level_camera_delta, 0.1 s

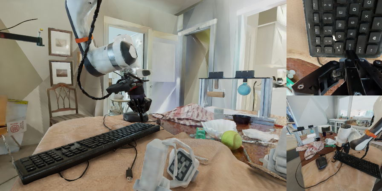R 4 151 667, 28 96 8, -71 16 68, 0. Camera 219, 0 8 100, 100 -3 0

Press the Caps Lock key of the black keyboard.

R505519504502499500501
